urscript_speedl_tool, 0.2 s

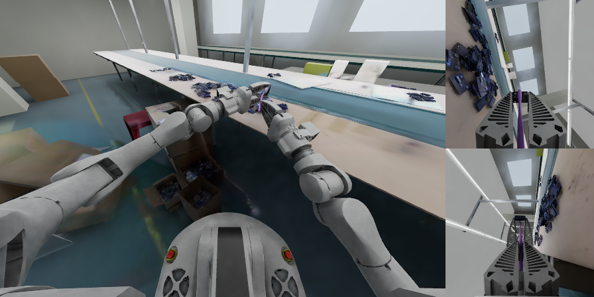R 159 206 493, -26 -20 95, 0 98 20, 10. L 187 184 593, 83 -10 55, 4 -97 -24, 41. Base. Camera 315, 0 66 75, 100 1 0

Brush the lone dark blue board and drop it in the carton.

speedl(in_tool([-0.022, 0.032, -0.031, -0.01, -0.01, 0.00]), a=5) # right
rq_move(255) # right
speedl(in_tool([0.000, 0.000, 0.000, 0.00, 0.00, 0.00]), a=5) # left
rq_move(180) # left
set_base([0.000, 0.000, 0.00])
